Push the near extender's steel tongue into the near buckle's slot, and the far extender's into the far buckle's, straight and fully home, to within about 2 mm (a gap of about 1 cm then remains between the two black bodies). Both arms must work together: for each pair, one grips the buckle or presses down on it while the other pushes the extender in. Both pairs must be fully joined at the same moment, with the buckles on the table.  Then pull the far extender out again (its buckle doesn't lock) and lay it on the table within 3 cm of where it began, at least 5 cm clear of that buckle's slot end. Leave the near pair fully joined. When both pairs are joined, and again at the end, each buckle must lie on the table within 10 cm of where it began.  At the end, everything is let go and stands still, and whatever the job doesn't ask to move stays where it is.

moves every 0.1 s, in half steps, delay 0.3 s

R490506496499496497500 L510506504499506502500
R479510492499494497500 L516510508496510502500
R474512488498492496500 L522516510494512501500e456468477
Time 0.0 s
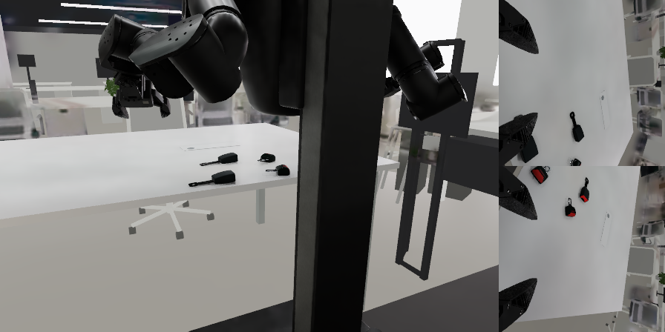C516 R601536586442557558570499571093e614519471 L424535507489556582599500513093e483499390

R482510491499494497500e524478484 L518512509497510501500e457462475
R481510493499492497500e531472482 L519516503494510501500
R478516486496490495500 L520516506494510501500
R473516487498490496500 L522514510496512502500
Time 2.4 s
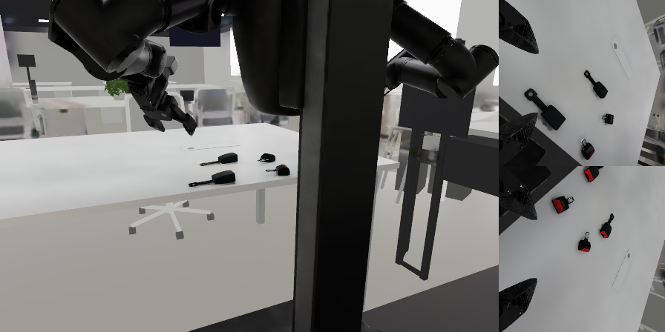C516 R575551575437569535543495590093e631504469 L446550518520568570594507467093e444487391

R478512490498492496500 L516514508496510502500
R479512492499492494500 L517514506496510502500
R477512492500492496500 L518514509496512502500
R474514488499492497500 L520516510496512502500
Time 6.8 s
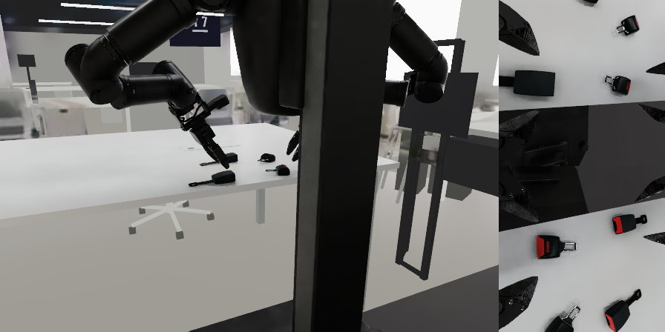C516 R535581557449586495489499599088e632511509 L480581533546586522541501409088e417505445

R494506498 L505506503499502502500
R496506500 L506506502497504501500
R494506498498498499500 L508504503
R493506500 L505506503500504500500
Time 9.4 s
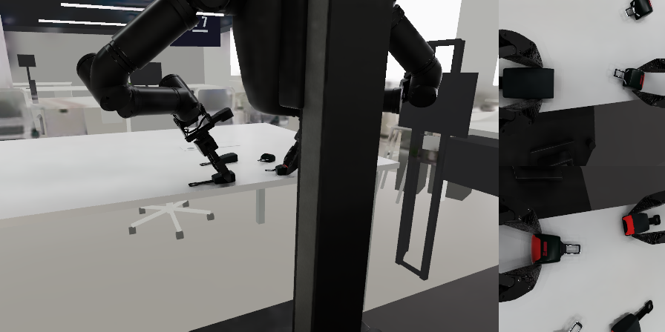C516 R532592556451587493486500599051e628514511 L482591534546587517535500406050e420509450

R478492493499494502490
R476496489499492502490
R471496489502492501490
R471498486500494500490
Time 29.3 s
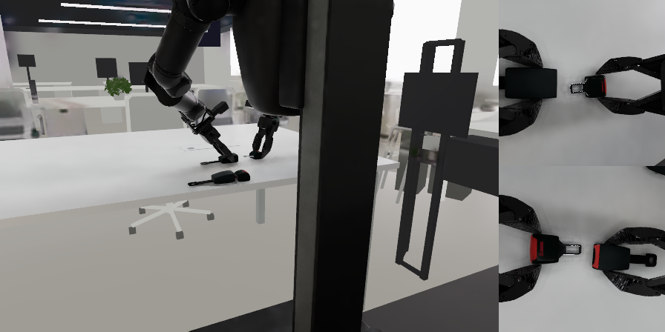C516 R509591611471594482450501586051e578504558 L482591600555579526542500409050e446505503

R492500502500506500490
R490500501500506500490
R490500501500506500490
R490502501499506502490
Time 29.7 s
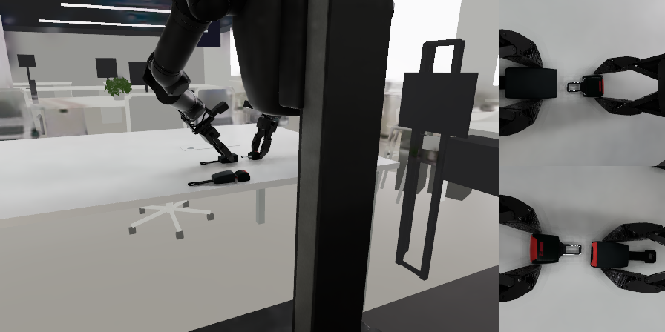C516 R508592611471594484453500588051e578505557 L482591600555579526542500409050e445504504

R494500501
hold
hold
hold
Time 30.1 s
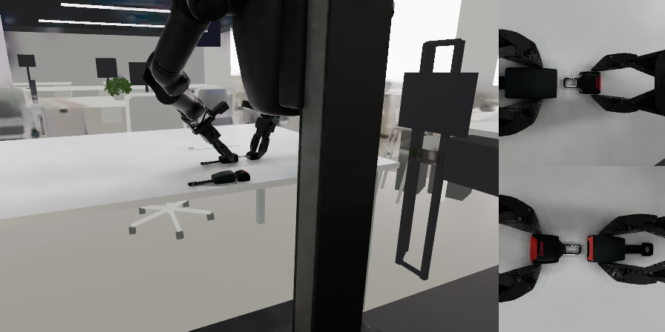C516 R506592611470594485456500590051e577505557 L482591600555579526542500409050e445504504

R491500492
R484500488
R481500485502498501490
R483502489
R485502490
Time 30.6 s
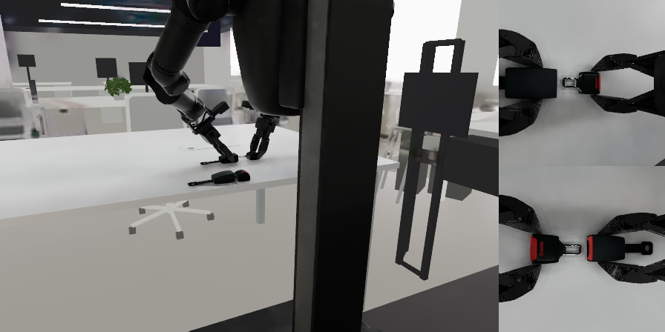C516 R505592610469594485457501590051e577506556 L482591600555579526542500409050e445504504

R484500492
R489500495
R490500496
R490500496
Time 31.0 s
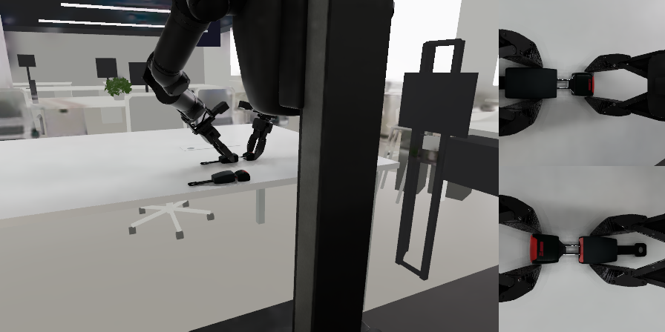C516 R502592608469594485457500590051e576506556 L482591600555579526542500409050e445504504

R489500495
R489500495
R490500496
R492500497
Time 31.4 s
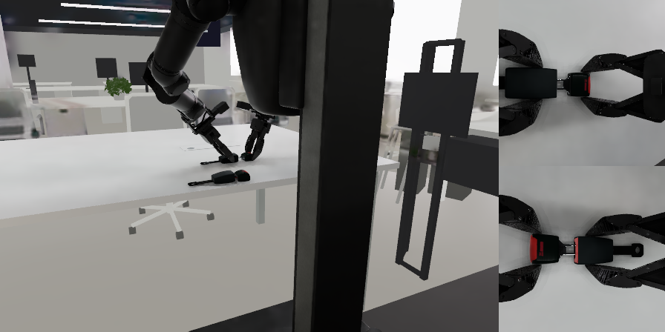C516 R500592607469594485456500590051e575507555 L482591600555579526542500409050e445504504

R492500497
R493500496
R493500496
R493500493
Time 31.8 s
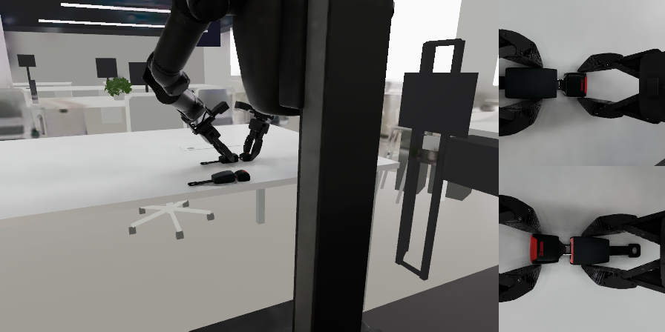C516 R498592606469594485456500590051e574507555 L482591600555579526542500409050e445504504

R492500490e501494506
R492500490e501494506
R495500492
R491500492
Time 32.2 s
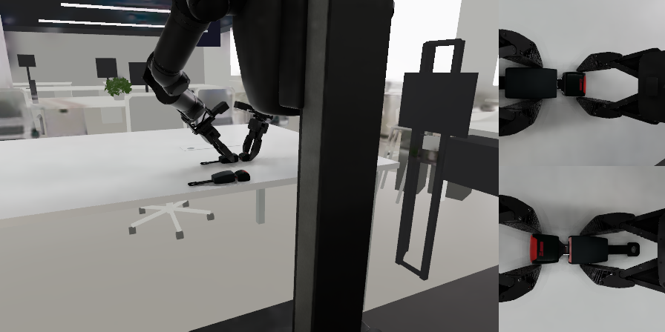C516 R497592606469594486457500590051e573507555 L482591600555579526542500409050e445504504

R488500492
R486500491
R489500491
R491500492
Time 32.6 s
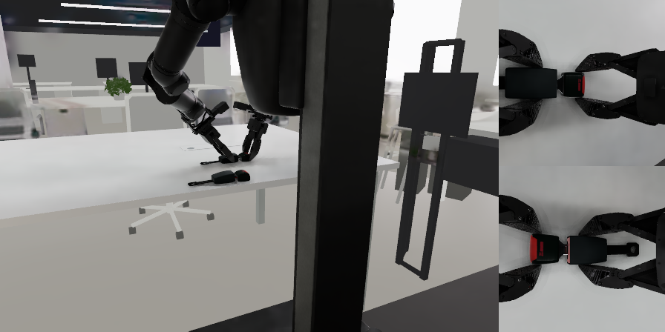C516 R497592606469594486457500590051e574506556 L482591600555579526542500409050e445504504

R494500491
R497500493
R497500493
R497500493
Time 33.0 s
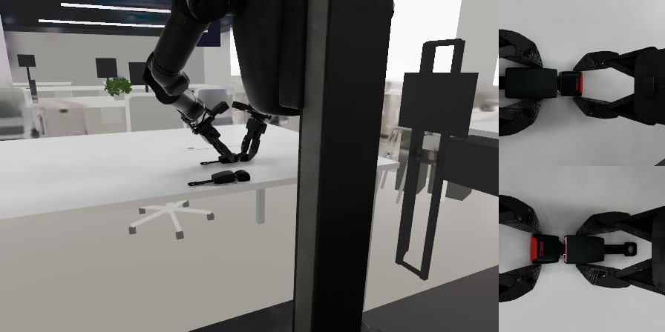C516 R496592606469594486457499590051e573506556 L482591600555579526542500409050e445504504

R497500493
R498500496
R498500496
R499500494
R499500494
R498500496
R498500496
R503500499
R507500504
R516500508
R523498512
R530498517 L494502501
R533500519 L490502501
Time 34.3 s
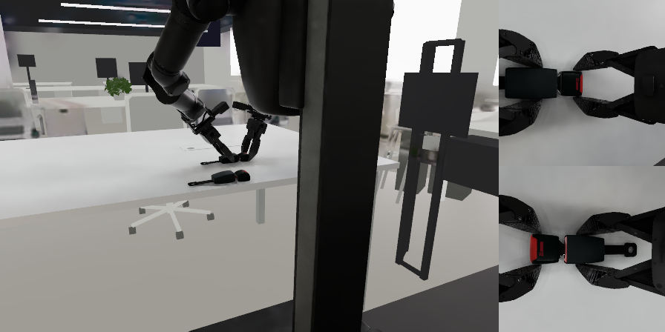C516 R496592606469594485456499590051e573506556 L483591600556579526542500409050e445504504

R527500517 L488504500
R523498519
R529498521
R533498523
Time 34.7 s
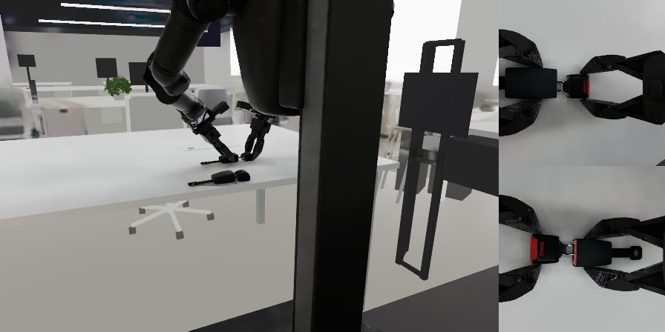C516 R500592607469594484455500589051e576505556 L482591600555579526543500409050e445504504

R529494518501492498490 L503500499500500500514
R528490515503480499490 L503500499500500500511
R533490516503478499490 L503498499500500500522
R537494509503478499490 L501500498500500500517
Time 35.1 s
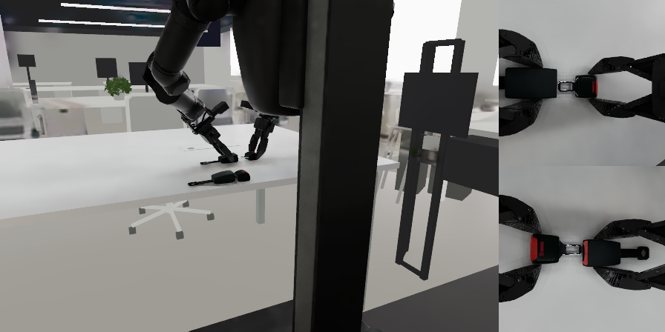C516 R505592609470594483454501589051e578505557 L482591600555579526543500410050e445504504

R531496508503482499490 L501500498500500500512
R528498504501482498490 L499492497498500499505e486490500
R529498499501478498490 L499482497e481488497
R525498502503482499490 L493484500
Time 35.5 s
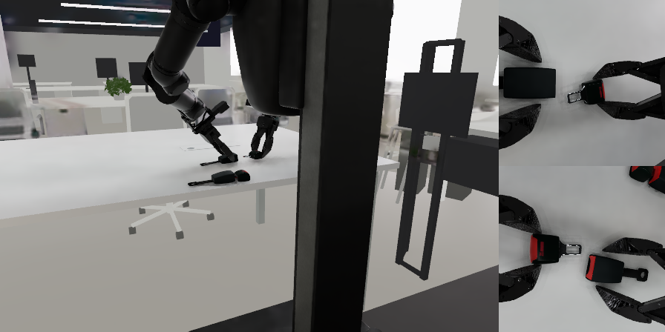C516 R510590608473594478439500579051e579502559 L482591600555579526542500409070e444504504

R522500502503486499490 L497480501
R522500500503486499490 L497474498
R522502500503484499490 L495466497
R521502501503486499490 L497470498
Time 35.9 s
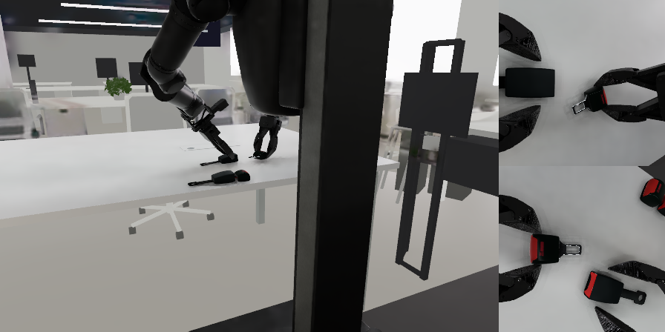C516 R514590606476594474427500568051e579501560 L482588600555579526543499410073e442502503

R518502505 L494472498
R517502506 L493470496
R518502505 L490468496
R517502504 L490468496
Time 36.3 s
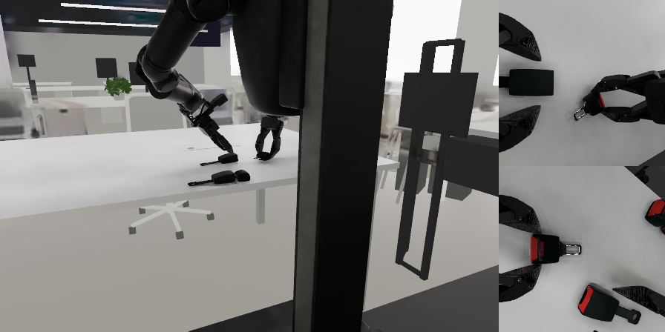C516 R517590604479594472420500560051e580500561 L481583599555579526543499410073e438501502

R513502506 L492474497
R513502506 L497486498
R514502504 L501494498
R512504508
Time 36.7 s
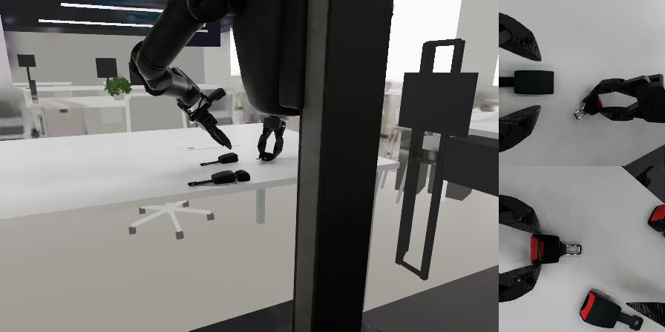C516 R519591603480594472419500559051e583501560 L479578598555579526543499410073e435500500

R506504509
R504504509
R504502509
R504502509501502498524
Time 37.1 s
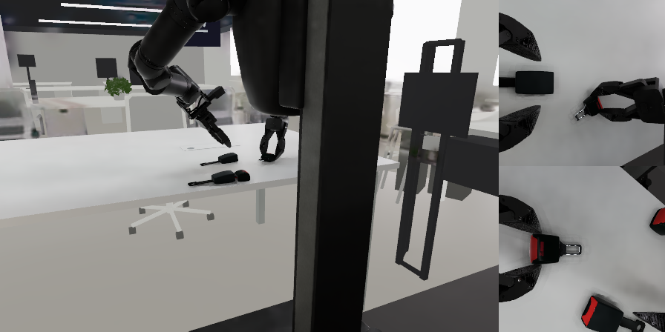C516 R521592602480594472419500559051e585501560 L479576598555579526543500410073e434499500

R504500509501502498524
R504498509503502499520
R505500510502502501509
R506502509
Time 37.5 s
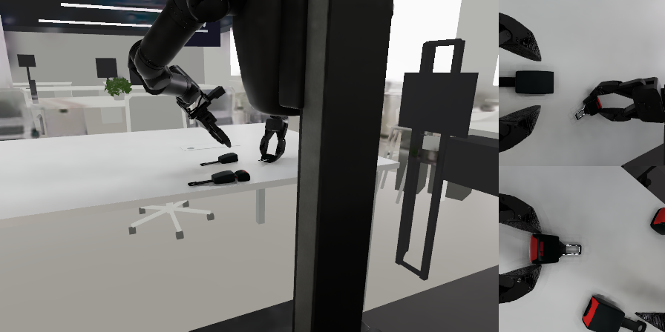C516 R521592602480594472420501559059e584501560 L479576598555579526542500409073e434499500

R503500507
R500498504
hold
R501488503500500500510
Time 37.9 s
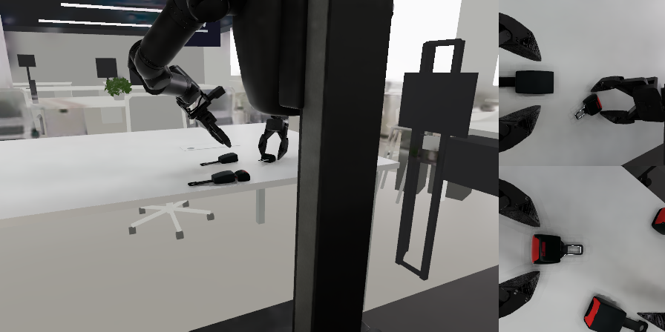C516 R522592603480594472420501560073e584501560 L479576598555579526542500409073e434499500

R501476503500500500510
R497472501502500501508
R498476499
R499480494
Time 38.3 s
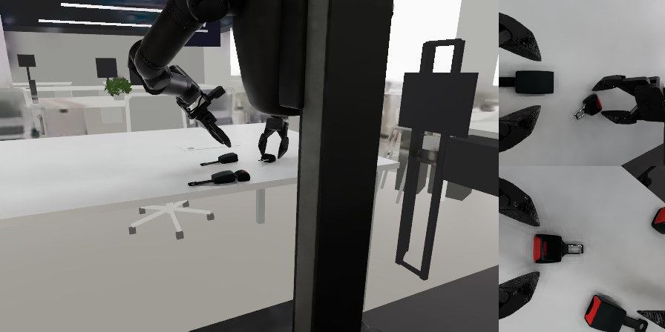C516 R522591603480594472420501560077e585501560 L479576598555579526542500409073e434499500

R499488497
R501490498498500499509
R503488499498500499509
R501484503499500502507
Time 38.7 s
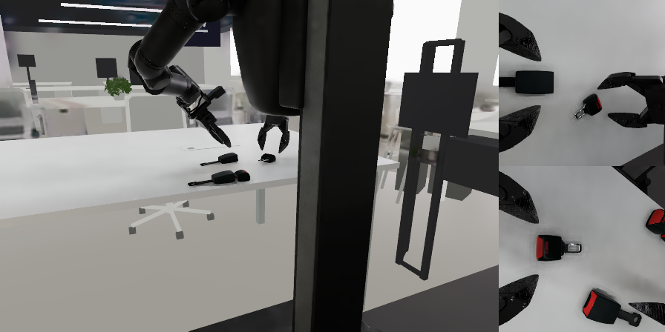C516 R522586604480594473420500560083e588500560 L479576598555579526542500409073e434499500

R502486504
R502488504
R501488503
R499488502
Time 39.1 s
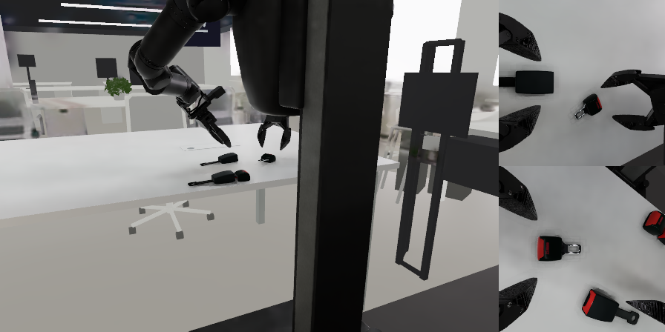C516 R522584604480594473420500560092e589500561 L479576598555579526542500409073e434499500

R502490501
R502490501
R502492501
R499492502
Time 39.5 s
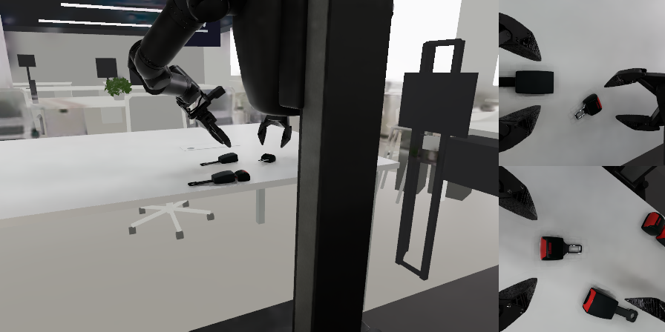C516 R523582605480594473420500560092e590499561 L479576598555579526542500409073e434499500

R499492502
R499490502
R502490501
R502492501
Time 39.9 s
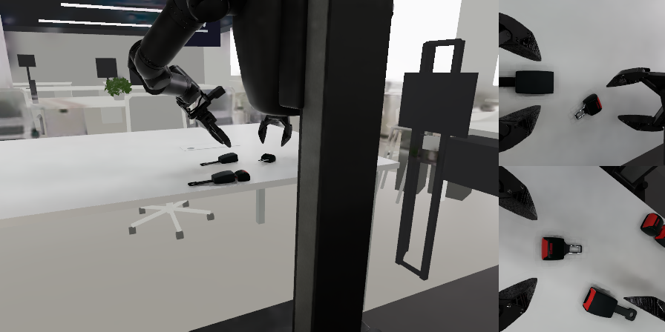C516 R523580605480594473420500560092e590498561 L479576598555579526542500409073e434499500

R502492501
R500492500
R499492502
R500494500
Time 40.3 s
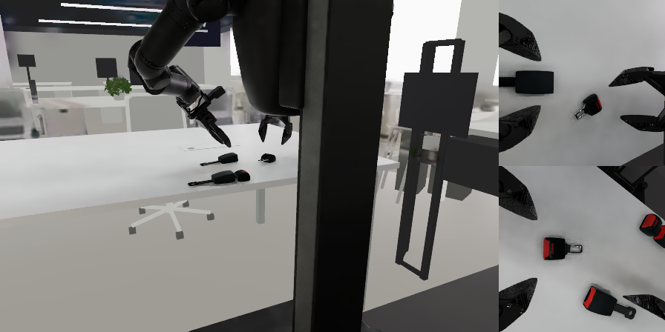C516 R523579605480594473420500560092e591498561 L479576598555579526542500409073e434499500

Re504492505
hold
hold
hold
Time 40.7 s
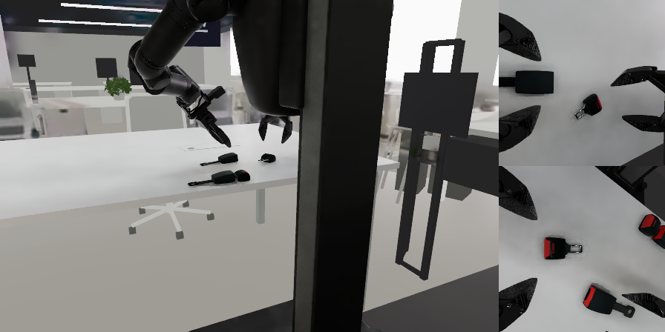C516 R523578606479594473420500560092e591498562 L479576598555579526542500409073e434499500

hold
hold
hold
hold
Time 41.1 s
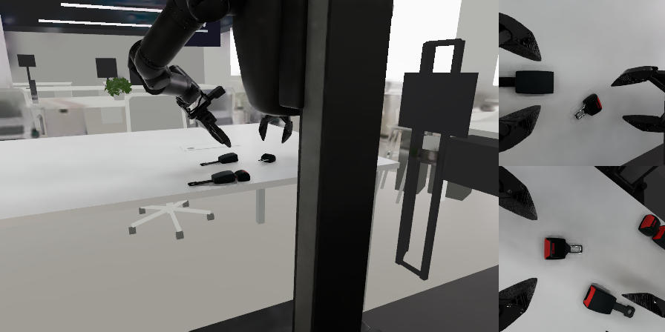C516 R524577606480594473420500560092e592497562 L479576598555579526542500409073e434499500

hold
hold
hold
hold
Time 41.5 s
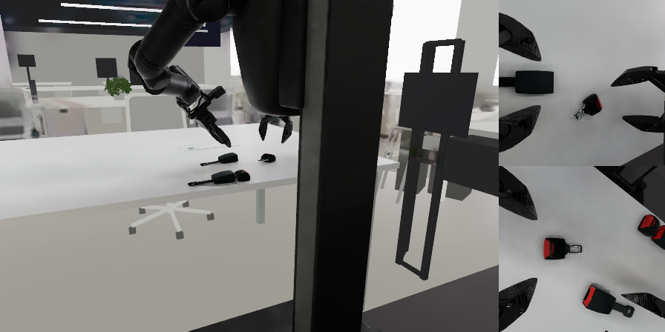C516 R524577606480594472420500560092e592497562 L479576598555579526542500409073e434499500

hold
hold
hold
hold
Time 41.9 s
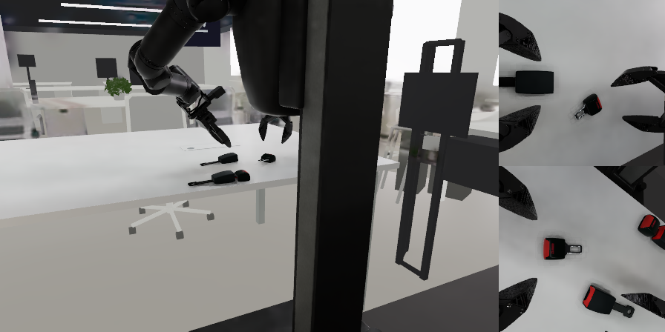C516 R524578605480594472420500560092e592497562 L479576598555579526542500409073e434499500

done
